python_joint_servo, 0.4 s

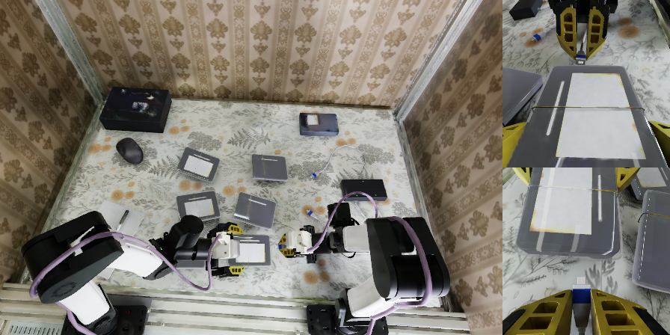R joints 0 91 20 -5 -61 -92, 189 -153 28, 8 87 -48, 97 4 24, 12. L joints -54 100 22 46 28 26, 170 -31 51, 11 -88 -46, -99 -5 -15, 83. Camera -83 -50 884, 53 -1 -85, 0 -100 1
right.servo_j([0.006, 1.595, 0.341, -0.095, -1.061, -1.601])
right.gripper.move(0.012)
left.servo_j([-0.945, 1.737, 0.391, 0.811, 0.481, 0.459])
left.gripper.move(0.083)

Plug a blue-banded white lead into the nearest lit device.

right.servo_j([0.048, 1.565, 0.294, -0.059, -1.033, -1.504])
right.gripper.move(0.000)
left.servo_j([-0.942, 1.740, 0.392, 0.810, 0.467, 0.461])
left.gripper.move(0.043)
